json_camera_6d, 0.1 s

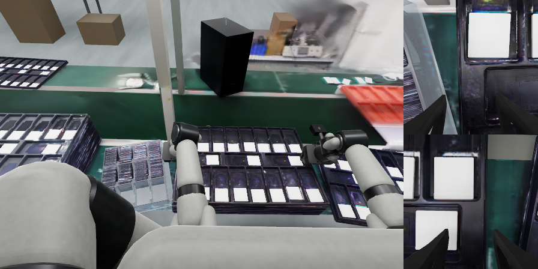R 418 94 782, -3 30 95, 100 1 2, 47. L -86 88 774, -2 35 94, 100 2 2, 52. Base. Camera 656, 2 -69 -73
{"right": {"position": [0.418, 0.094, 0.782], "rotation": [0.007, -0.954, 0.299, 1.000, 0.014, 0.022], "gripper": 0.047}, "left": {"position": [-0.086, 0.088, 0.774], "rotation": [0.016, -0.937, 0.349, 1.000, 0.023, 0.016], "gripper": 0.052}, "base": [0.000, 0.000, 0.000]}

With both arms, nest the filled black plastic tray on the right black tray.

{"right": {"position": [0.418, 0.096, 0.786], "rotation": [0.006, -0.955, 0.297, 1.000, 0.013, 0.022], "gripper": 0.048}, "left": {"position": [-0.085, 0.090, 0.777], "rotation": [0.016, -0.937, 0.348, 1.000, 0.023, 0.016], "gripper": 0.052}, "base": [0.000, 0.000, 0.000]}
